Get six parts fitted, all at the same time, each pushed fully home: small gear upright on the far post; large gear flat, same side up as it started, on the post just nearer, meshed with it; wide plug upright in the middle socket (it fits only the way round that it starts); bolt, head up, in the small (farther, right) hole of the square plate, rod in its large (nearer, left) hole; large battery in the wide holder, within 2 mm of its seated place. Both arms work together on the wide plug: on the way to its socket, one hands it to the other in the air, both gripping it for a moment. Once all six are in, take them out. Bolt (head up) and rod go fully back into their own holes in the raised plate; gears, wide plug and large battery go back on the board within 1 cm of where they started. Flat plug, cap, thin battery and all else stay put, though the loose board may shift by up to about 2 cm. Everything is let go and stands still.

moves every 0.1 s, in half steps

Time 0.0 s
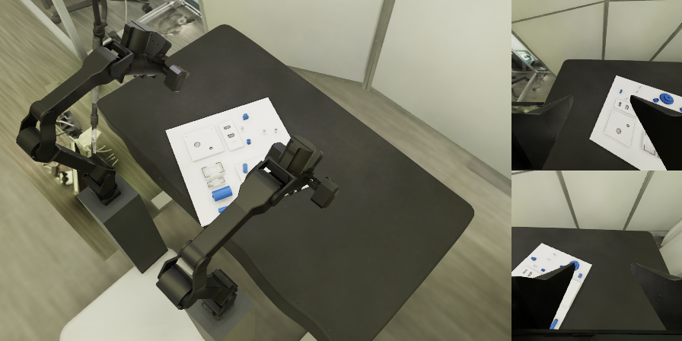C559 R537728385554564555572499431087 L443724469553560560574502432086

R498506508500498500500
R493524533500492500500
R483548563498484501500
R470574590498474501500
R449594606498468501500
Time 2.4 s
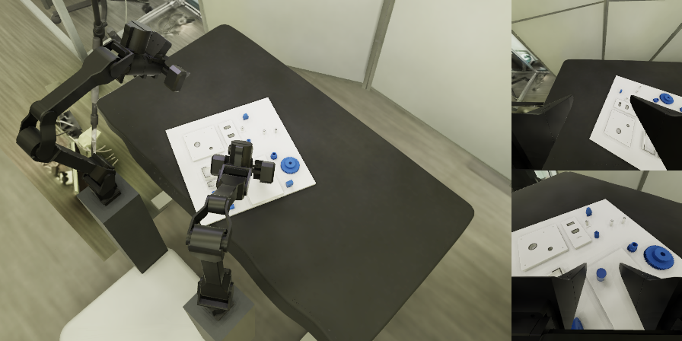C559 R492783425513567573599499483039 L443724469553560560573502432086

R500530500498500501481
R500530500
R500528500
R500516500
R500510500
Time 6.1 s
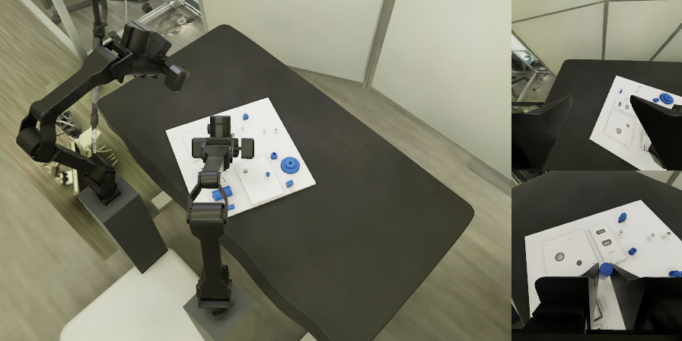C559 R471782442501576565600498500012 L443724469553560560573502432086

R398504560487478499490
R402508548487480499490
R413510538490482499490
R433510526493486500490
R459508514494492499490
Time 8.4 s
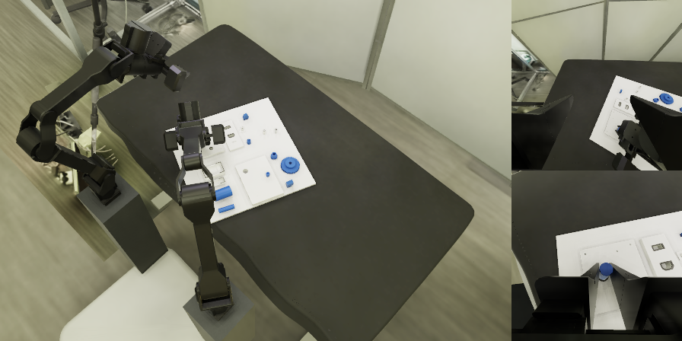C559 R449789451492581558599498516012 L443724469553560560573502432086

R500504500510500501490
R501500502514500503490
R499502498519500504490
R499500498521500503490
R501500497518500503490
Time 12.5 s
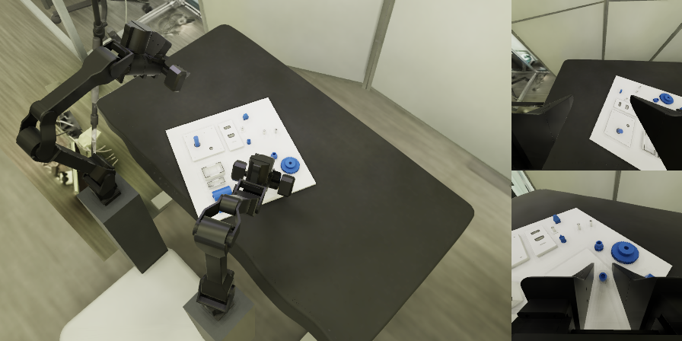C559 R510786421529557577594499465027 L443724469553560560573502432086

R505500497
hold
hold
hold
R499510498
R499520498
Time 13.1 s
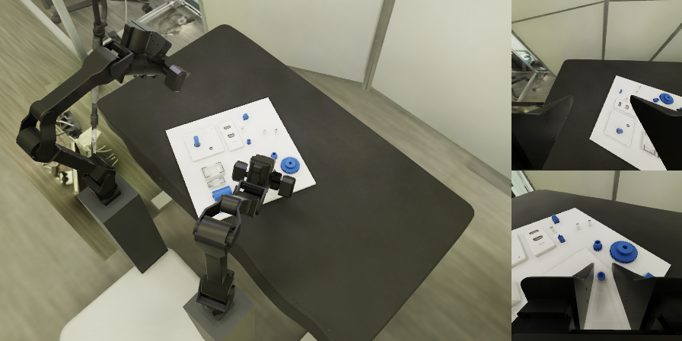C559 R511787421530557577594499465027 L443724469553560560573502432086

R497520499
R500514500
R500512500
R500510500500500500473
R498504501500500500473
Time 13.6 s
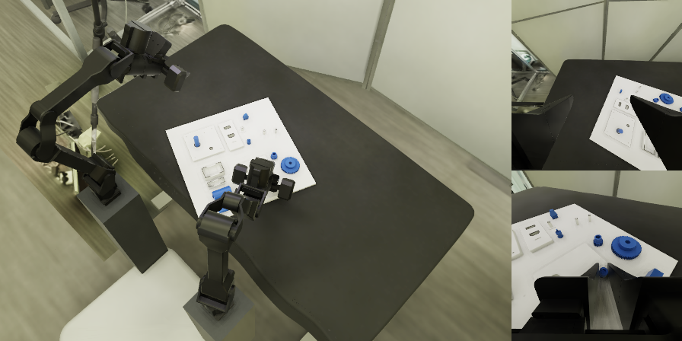C559 R510790421529557577594499465011 L443724469553560560573502432086

R500502500500500500488
R500500500500500500492
R502502499498500501492
R502502499500500500492
R500496500
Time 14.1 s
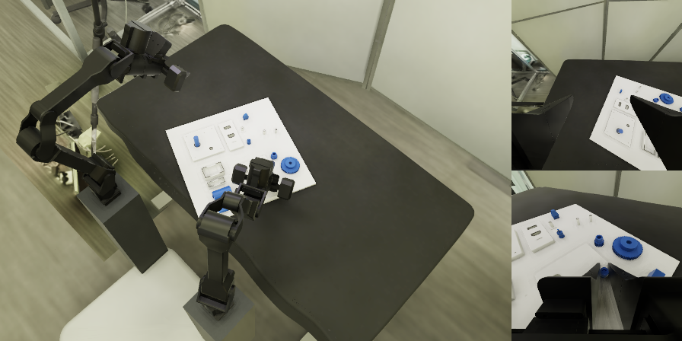C559 R510790421529557577594500466009 L443724469553560560573502432086

R497494499
R498490501
R500488500
R500486500
R498486501
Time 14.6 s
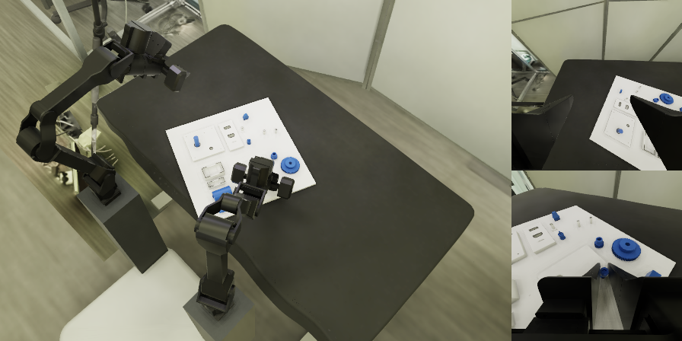C559 R510788421529557577594499465009 L443724469553560560573502432086

R500488500
R500488500
R500488500
R501488502
R492480505498498501492
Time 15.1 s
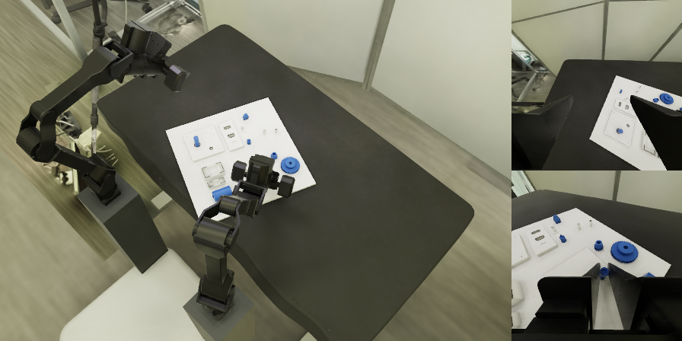C559 R510785421529557577594499465009 L443724469553560560573502432086

R484472508498496501492
R487480506
R497492502
hold
R499496503
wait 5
R488502510497496499492
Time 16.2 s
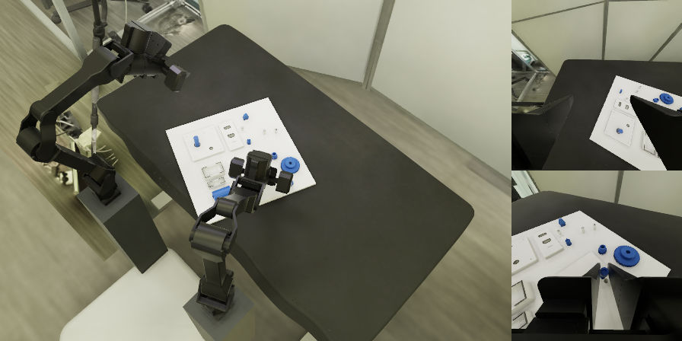C559 R508782422527558577594499467009 L443724469553560560573502432086

R462502538494488502492
R424504567489476502492
R387504588485468502492
R362508592482462502492
R348510585482462502492
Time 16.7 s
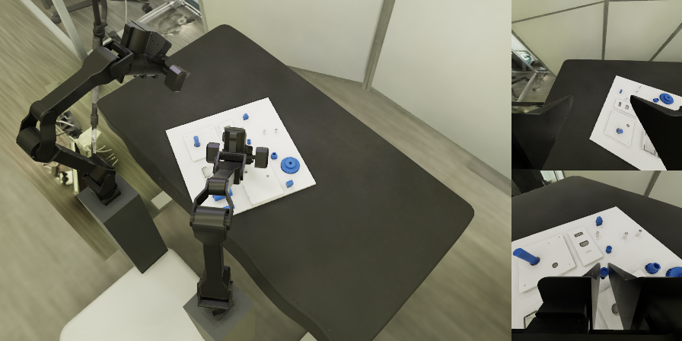C559 R483784440508567574600498491009 L443724469553560560573502432086

R350512566484464501492
R374512544486472500492
R420510522490482499492
R469504508496494498492
R494502502
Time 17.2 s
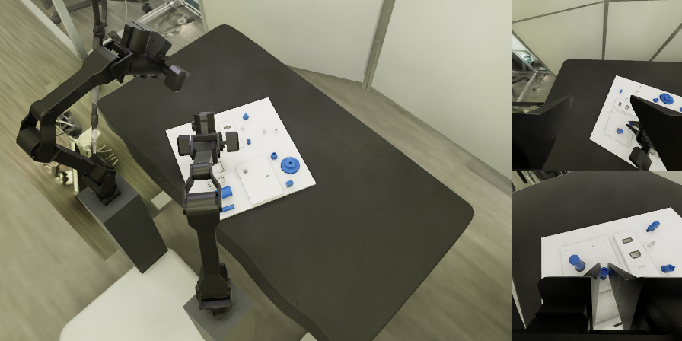C559 R461786448496573568600498508009 L443724469553560560573502432086

hold
hold
hold
R500506500
R500508500
R498510501
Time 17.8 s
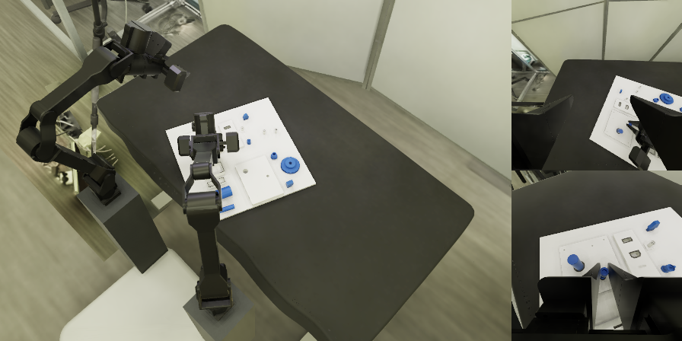C559 R461787448496573569600498508009 L443724469553560560573502432086

R499508498
R499508498
R500508500
R500510500
R499508498
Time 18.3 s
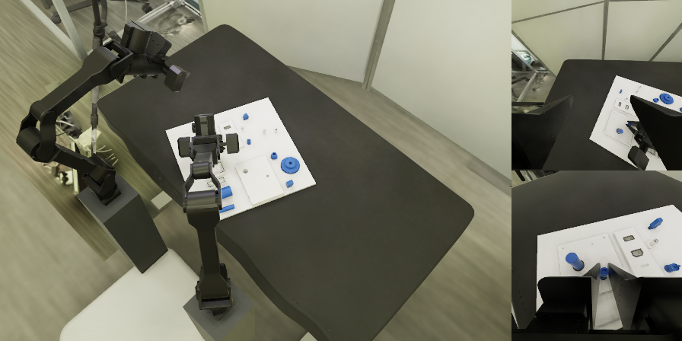C559 R461789448496573569600498508009 L443724469553560560573502432086

R500508496
R500508496
R499508498503498501492
R498504501
R499506498508498502492
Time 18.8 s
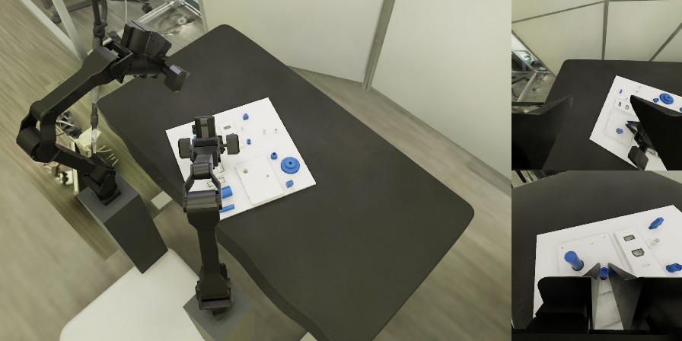C559 R461789448496571571600498508009 L443724469553560560573502432086

R500500500515500502492
R501502497520500502492
R501502497520500502492
R501504497517500501492
R500504496514500500492
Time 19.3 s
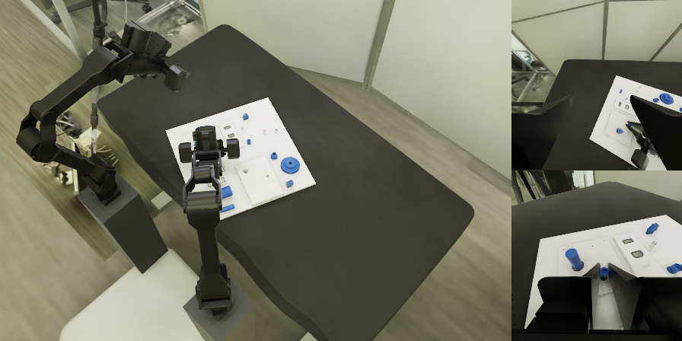C559 R461789448495559581600498508009 L443724469553560560573502432086

R500504496508500502492
R500504496
R499506498
R501510497
R499506498
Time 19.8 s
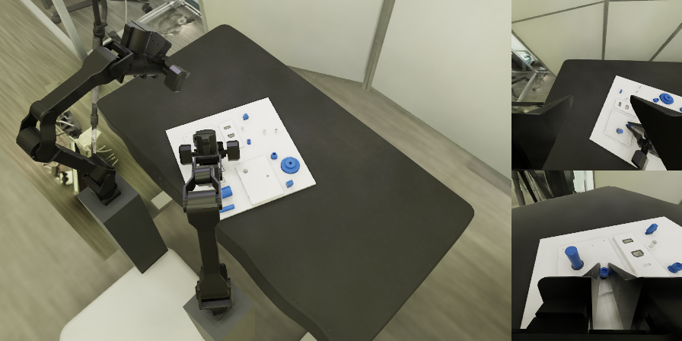C559 R461790448495556582600498508009 L443724469553560560573502432086

hold
R499504498
hold
R502504499
hold
R502498499499500498514
R504496502499500498513
R503484501500500500512
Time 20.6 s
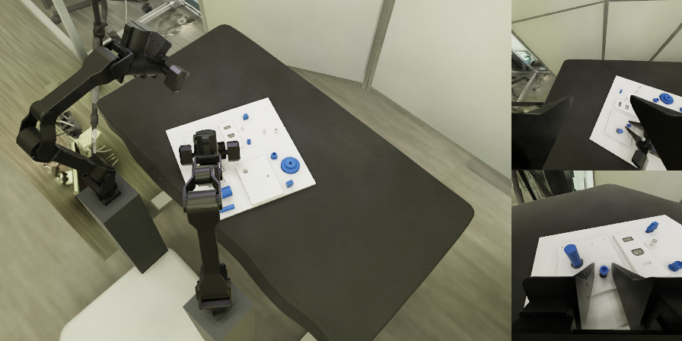C559 R461790447495558582600498508022 L443724469553560560573502432086

R501470502
R525442498500506500512
R551422494497512499509
R537444495498508501500
R511480498
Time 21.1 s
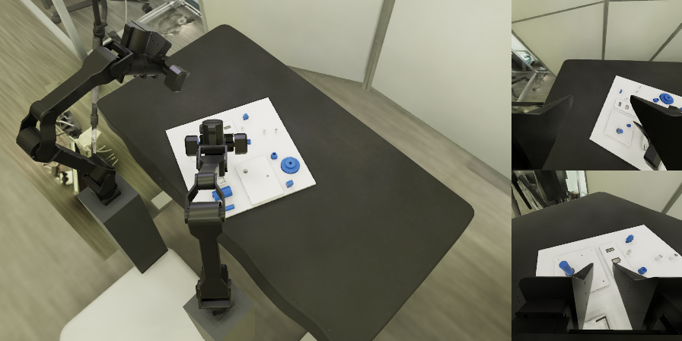C559 R468778447499559581600498503029 L443724469553560560573502432086

R497498502
hold
R501496502
R501494502
R498496501
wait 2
R529506501497506499500
R601520502493522500500
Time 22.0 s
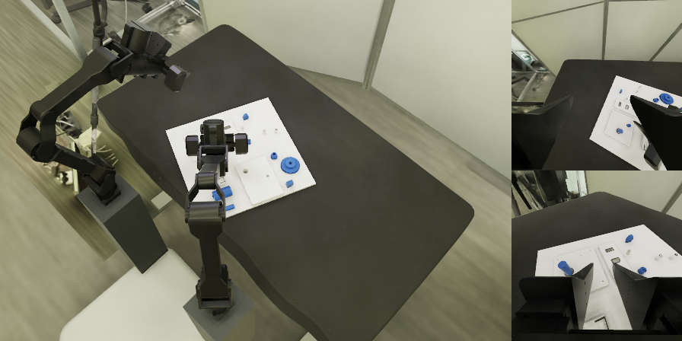C559 R472779447501559581600498500029 L443724469553560560573502432086

R681534494488542500500
R720546474483550503500
R705544458484548505500
R640530463490534504500
R556512484496514500500
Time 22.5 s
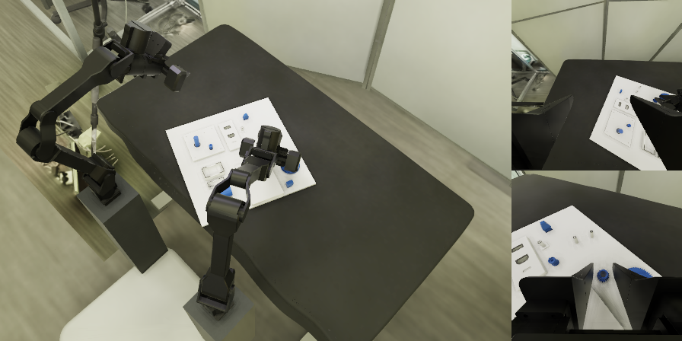C559 R515788440526567569594498466029 L443724469553560560573502432086

R510502496
hold
hold
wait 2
R500512500
R502518499
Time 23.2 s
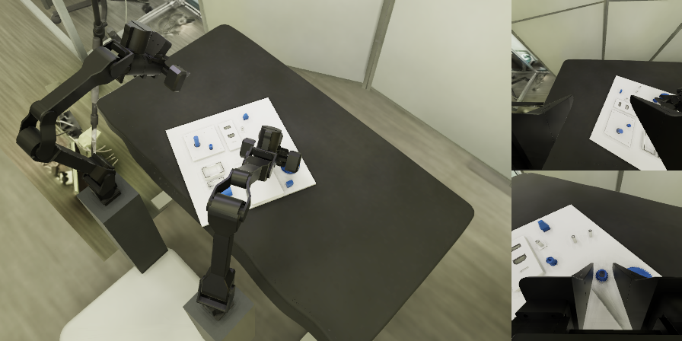C559 R515789440526568569594498466029 L443724469553560560573502432086

R502516499
R500512500
R498512501
R500508500500500500471
R500506500498500501471
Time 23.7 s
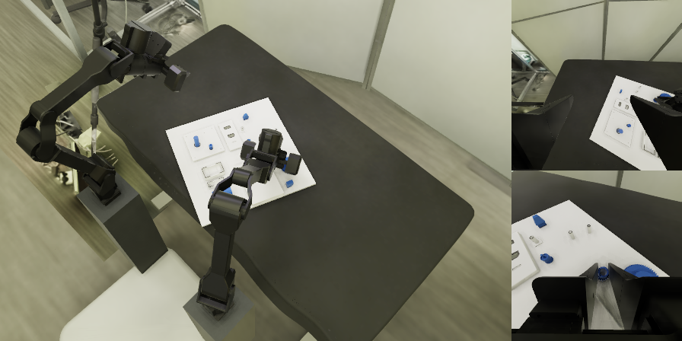C559 R516792440526568569594498466013 L443724469553560560573502432086

R500502500500500500485
R500502500500500500490
R500500500500500500490
R500500500500500500490
R498496501
R496494500
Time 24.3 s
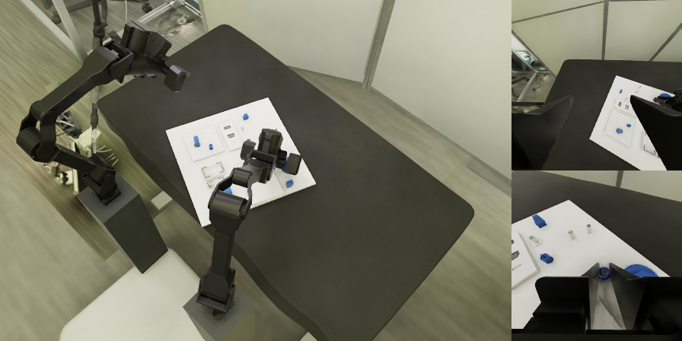C559 R515792440526568569594498466012 L443724469553560560573502432086

R498494501
R498492501
R501470516
R502450529
R501462523
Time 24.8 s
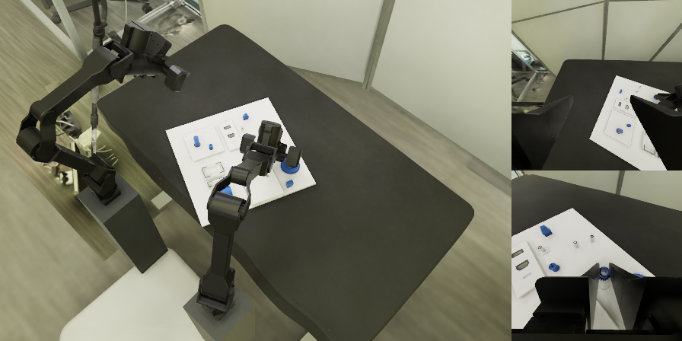C559 R515786443526568569594498466012 L443724469553560560573502432086

R500488507
hold
hold
hold
R501500509500498500490
R504496536
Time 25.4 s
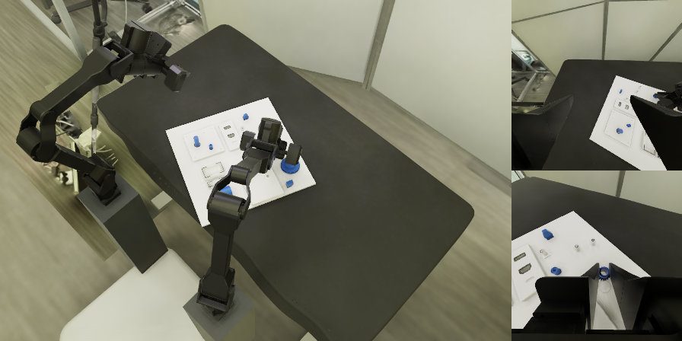C559 R516785445526568569594498467012 L443724469553560560573502432086

R508492566501496502490
R507494583
R504498585500496500490
R503498572
R503498546
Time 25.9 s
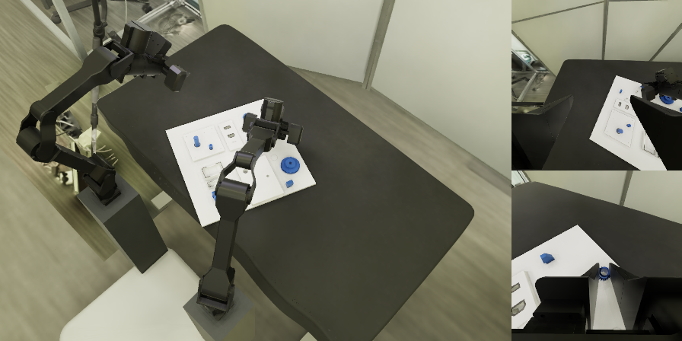C559 R517785463523568569595499469012 L443724469553560560573502432086

R502500518
hold
hold
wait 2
R500504500502498499490
R501506502
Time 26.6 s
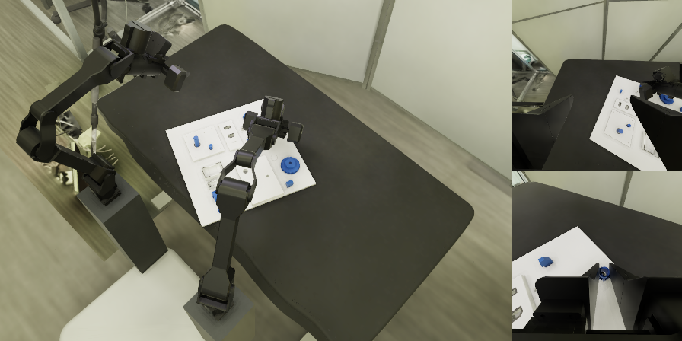C559 R517786464523568570595499469012 L443724469553560560573502432086

R498506501
R498504501
R498506501
R500506500
R500506500
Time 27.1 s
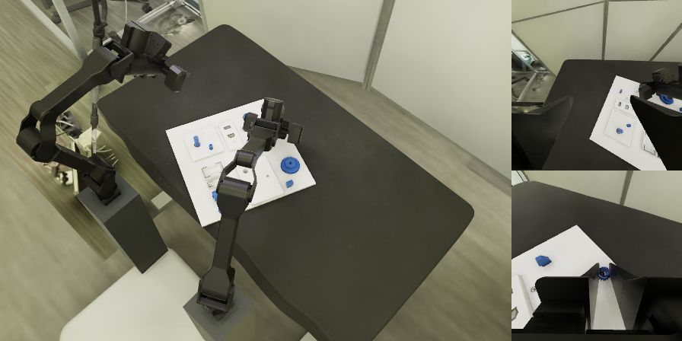C559 R517787464523568570595499469012 L443724469553560560573502432086

R500506500
R499506503
R501506502
R501506502
R501510502
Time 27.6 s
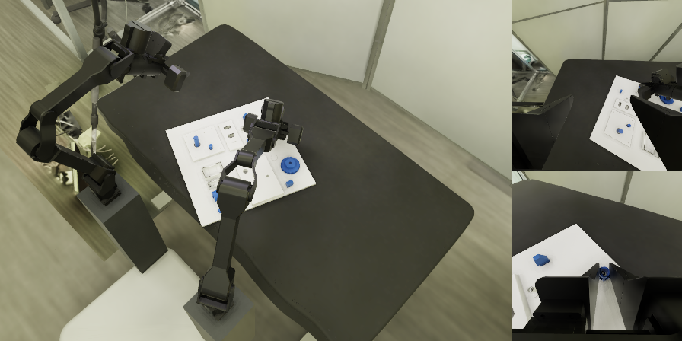C559 R517789465523568570595499469012 L443724469553560560573502432086

R501508502
R498508501
R500508500
R500510500
R500510500
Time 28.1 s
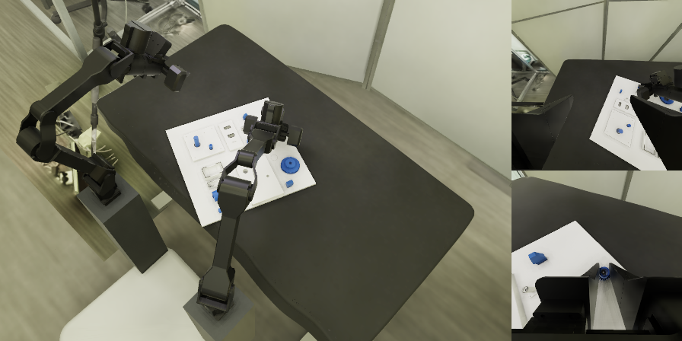C559 R517791465523568570595499469012 L443724469553560560573502432086

R500508500
R500506500
R499508498
R499506498
hold
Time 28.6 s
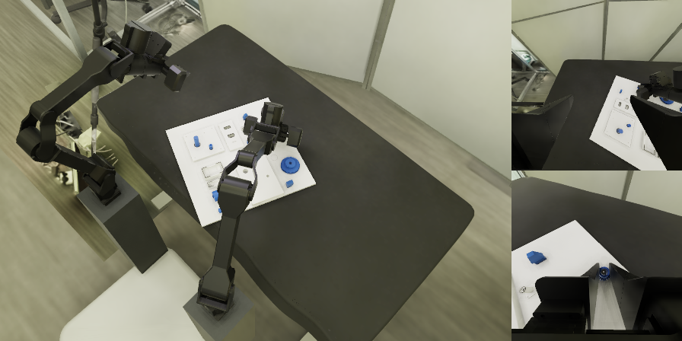C559 R517792465523567570595499470012 L443724469553560560573502432086

R499504498
hold
R499504498
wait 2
R502498499498500501514
R506494498498500501514
R506486501500500500513
R502478503
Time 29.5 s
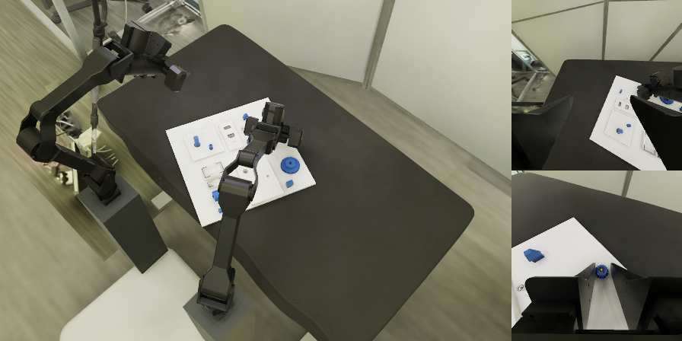C559 R518792464523569569595499469023 L443724469553560560573502432086

R504468495502502499523
R506462487503502501522
R505474490503502501510
R503490498
R498496501
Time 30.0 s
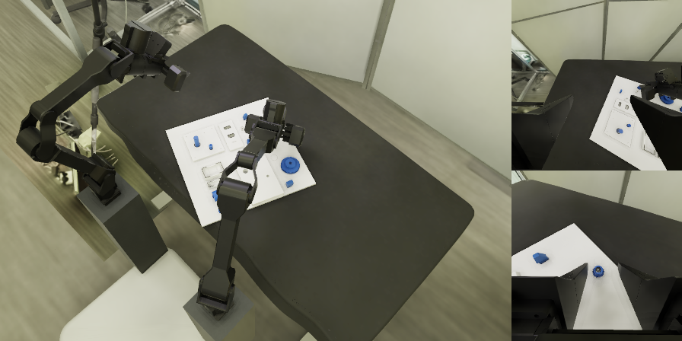C559 R518787462524568569595499469046 L443724469553560560573502432086

R499494503
R501496502
R501492502
R501494502
hold
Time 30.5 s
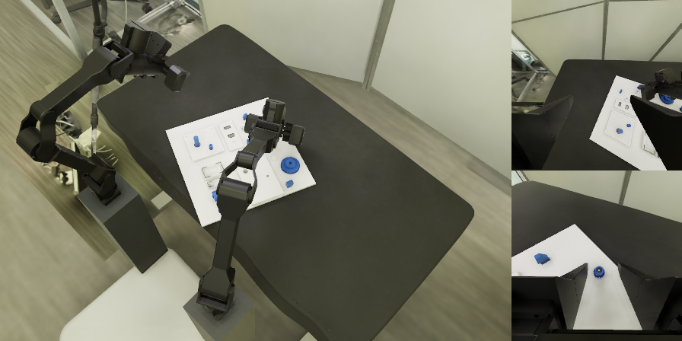C559 R518786463524568570595499469046 L443724469553560560573502432086

R506498494
R515500472500504500500
R527504442499508498500
R537508417497512499500
R538510403500512500500
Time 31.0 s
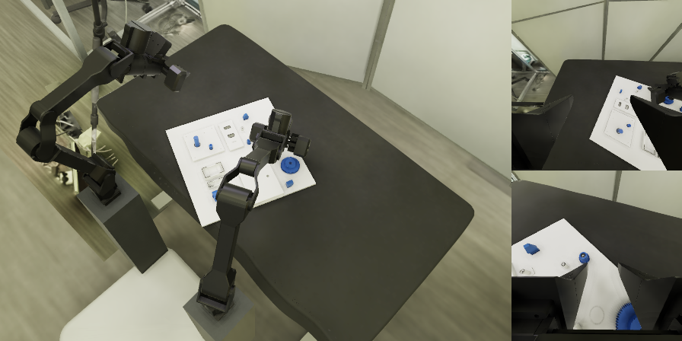C559 R524787450528568568593499463046 L443724469553560560573502432086

R535512398500514500500
R526512403500512500500
R518510420500510500500
R507508448500506500500
R501504478
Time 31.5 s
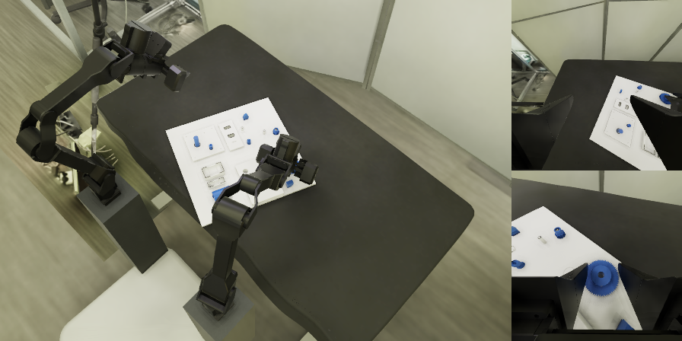C559 R529788431534568565589499455046 L443724469553560560573502432086

R500500496
hold
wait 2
R498508501
R498518501
R499522498
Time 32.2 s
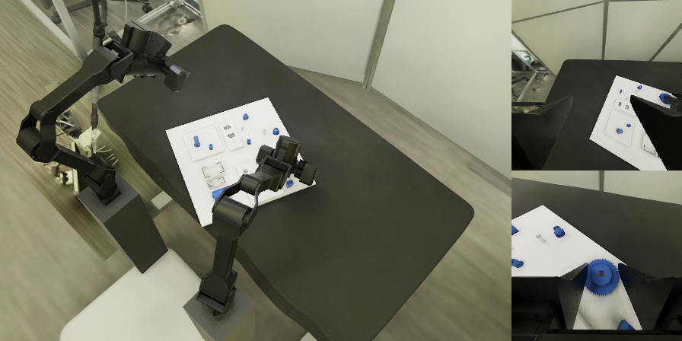C559 R529790431534568565589499455046 L443724469553560560573502432086

R499520498
R500510500500500500460
R500502500500500500460
R500500500500500500470
R500502500498500501473
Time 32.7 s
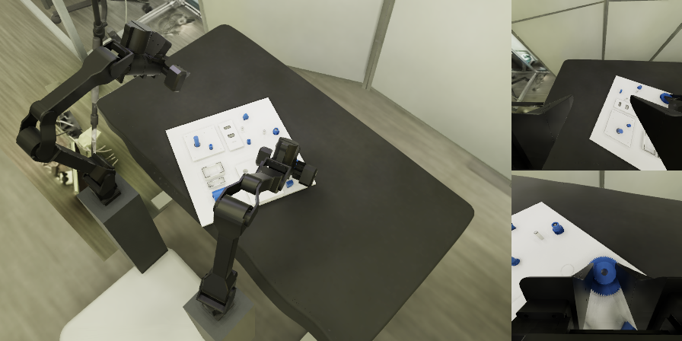C559 R529792431534568565589499455028 L443724469553560560573502432086

R500502500498500501473
R500502500500500500473
R498496501
R496494500
R497494499
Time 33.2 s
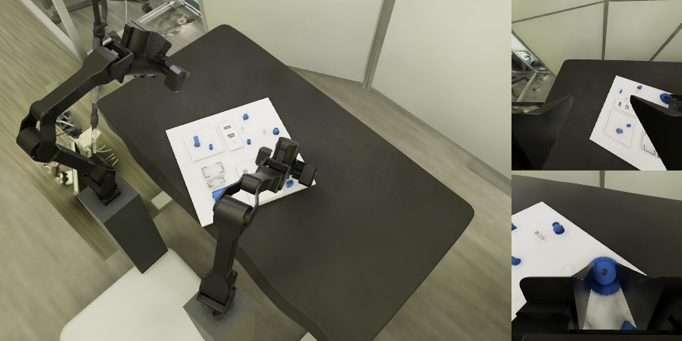C559 R529791431534568565589499455028 L443724469553560560573502432086

R498494501
R491470515500496500490
R480448529500494500490
R475434535500492500490
R475436535500492500490
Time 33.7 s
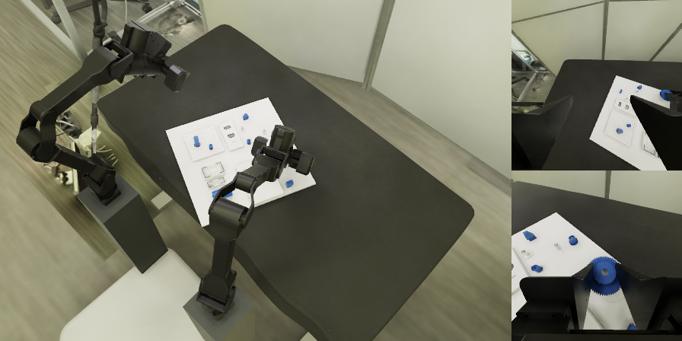C559 R525782437530568567591499459028 L443724469553560560573502432086

R485462521
R495488508
hold
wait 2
R491502515500498500490
R473508555500490500490
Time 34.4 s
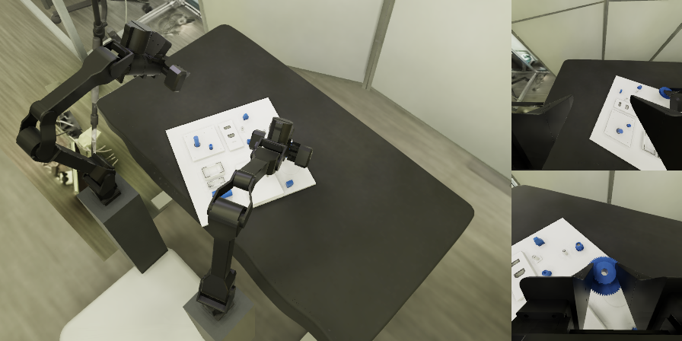C559 R523779441529568567592499462028 L443724469553560560573502432086

R446514598502482499490
R426524618502478499490
R421528607500478500490
R443522571500486500490
R476510529
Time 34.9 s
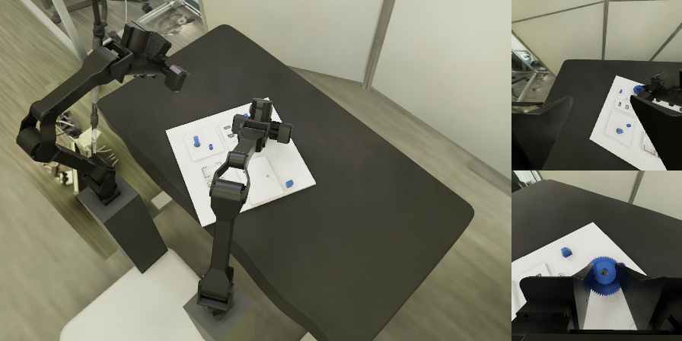C559 R507785463518568571597499476028 L443724469553560560573502432086

R497502507
hold
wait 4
R500502500
R500508500
R500510500
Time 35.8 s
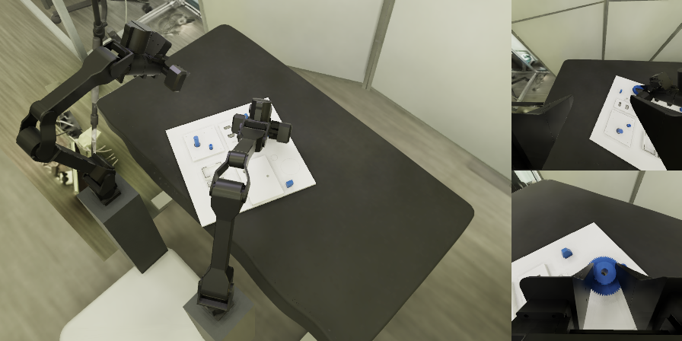C559 R507786464518568571597499476028 L443724469553560560573502432086

R500510500
R499508498
R499508498
R500506500
R501508502
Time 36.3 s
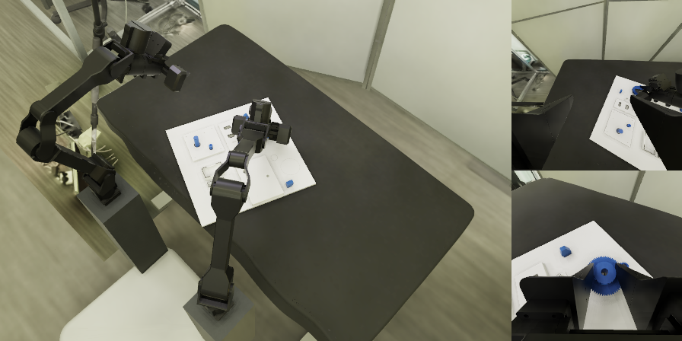C559 R507787464518568571597499476028 L443724469553560560573502432086

R501508502
R501508502
R500508500
R500508500
R500510500
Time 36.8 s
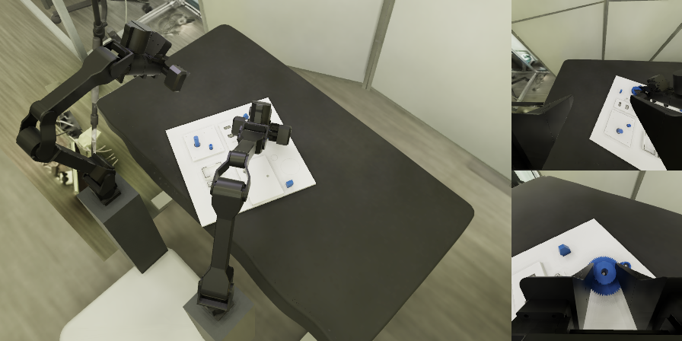C559 R507789464518568571597499476028 L443724469553560560573502432086

R499510498
R502510499
R502512499
R502508499
R501508497
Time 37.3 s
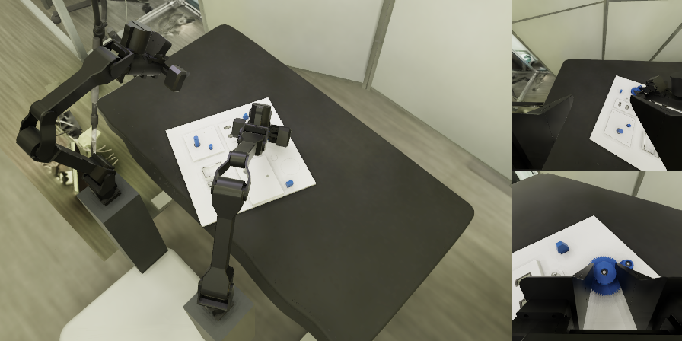C559 R507791464518568571597499476028 L443724469553560560573502432086

R499506498
R499506498
R501504497
hold
R499506498
hold
R504498500500500500514
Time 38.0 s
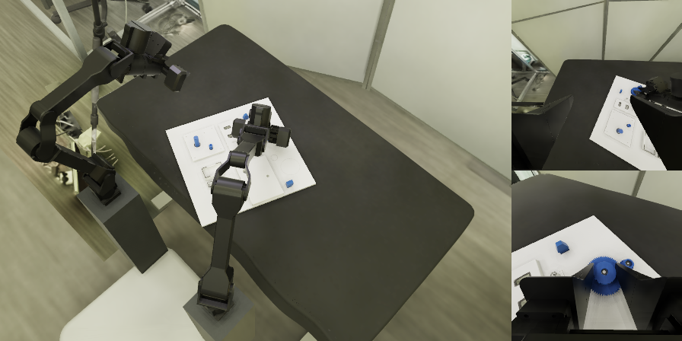C559 R507792464518567572597499476028 L443724469553560560573502432086

R507496500500500500513
R503486501500500500512
R500478500
R487444475494510506508
R475414449489522509507
